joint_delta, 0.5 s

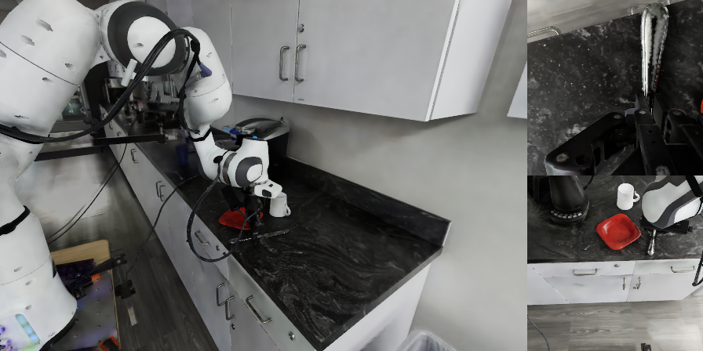R joints -8 38 16 -118 -23 153 37, 566 91 20, -1 -1 -100, 21 98 -1, 12. Camera 178 -562 545, 51 78 -37, 84 -54 2

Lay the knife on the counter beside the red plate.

R499516500522499503489488
